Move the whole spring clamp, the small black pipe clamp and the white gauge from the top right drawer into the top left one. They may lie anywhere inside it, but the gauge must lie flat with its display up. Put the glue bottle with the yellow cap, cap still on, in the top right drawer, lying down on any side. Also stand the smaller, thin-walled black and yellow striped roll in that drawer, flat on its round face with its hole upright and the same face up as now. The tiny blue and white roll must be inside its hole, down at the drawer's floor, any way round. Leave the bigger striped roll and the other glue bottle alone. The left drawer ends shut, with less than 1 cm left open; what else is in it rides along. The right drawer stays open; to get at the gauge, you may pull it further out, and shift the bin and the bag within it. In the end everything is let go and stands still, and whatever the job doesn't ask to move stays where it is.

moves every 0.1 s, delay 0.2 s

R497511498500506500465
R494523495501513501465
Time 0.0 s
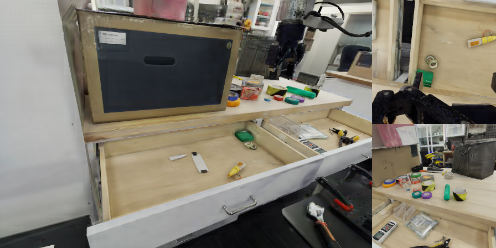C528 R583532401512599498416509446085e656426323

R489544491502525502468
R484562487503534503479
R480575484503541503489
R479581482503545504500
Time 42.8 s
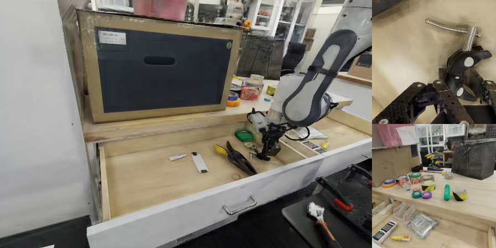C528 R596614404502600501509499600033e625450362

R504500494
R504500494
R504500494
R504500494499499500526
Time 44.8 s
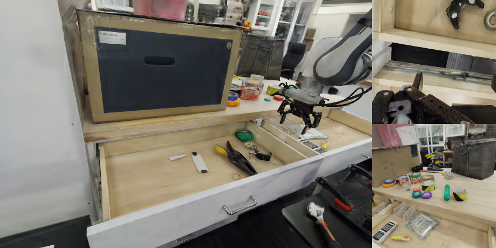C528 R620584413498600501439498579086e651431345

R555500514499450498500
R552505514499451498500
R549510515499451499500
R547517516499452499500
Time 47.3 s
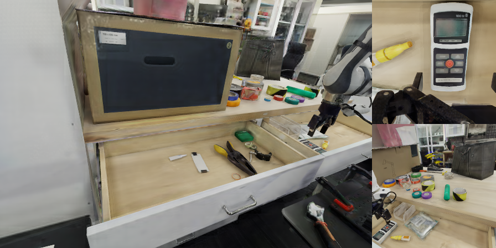C528 R659596427500600500409500458086e659438362

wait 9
R501510500
R502522500
R503530500
R503537501
R502540504
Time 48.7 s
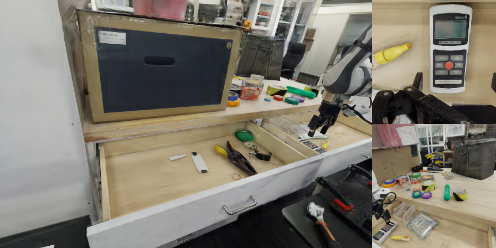C528 R660597426500600499409500458086e659438363

R501540506
R500536507
R500533507
R499526507
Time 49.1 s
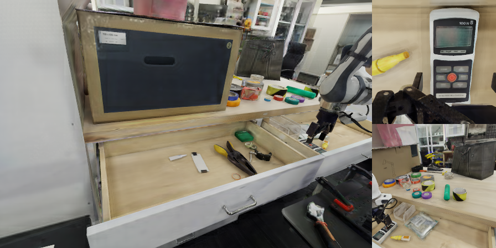C528 R660605425501600498409500458086e658443369

R499522506
R499517506503499501500
R499515506503499501500
R500512505
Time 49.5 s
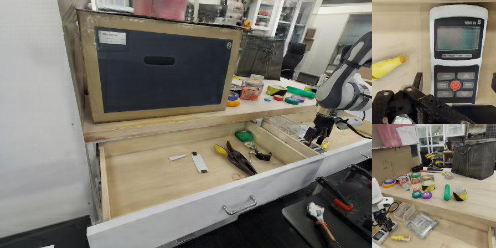C528 R660610425501600498409500458086e658447374

R500510505
R500509505
R499508505
R499508504502500501460
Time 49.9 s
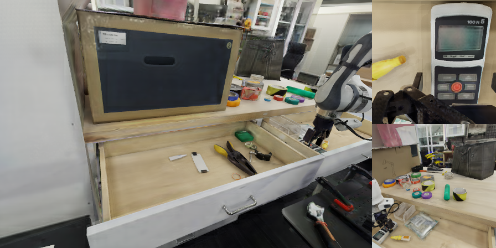C528 R660612426501600498409500458086e659448375

R499509504502500501460
R500508503502500501460
R500507502501500500460
R500505501501500500460
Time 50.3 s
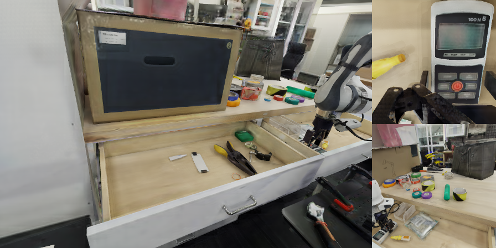C528 R660612426500600499409500458069e659449376

R500505500500500500460
R499491502500500500460
R499477503
R497457506
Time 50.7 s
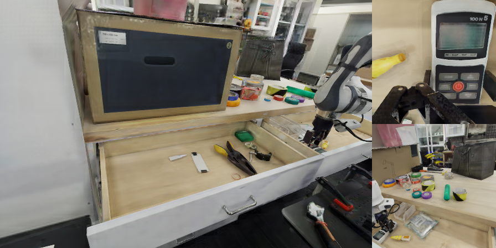C528 R660613427500600500409500458065e659448376

R496438507
R496433505
R496434502
R497451496
R499467490
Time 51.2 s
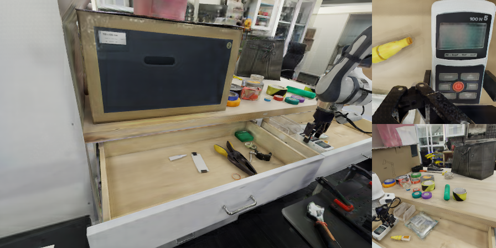C528 R659603431499600501410499457065e659444370

R500480486498501498490
R501486485498501498490
R501487486498501498490
R500486488
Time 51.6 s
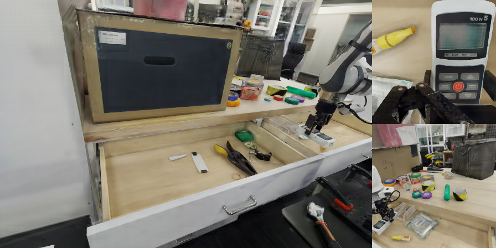C528 R659596433498600502410499457065e659439364

R499486491
R499487495
R499490498
R500495500
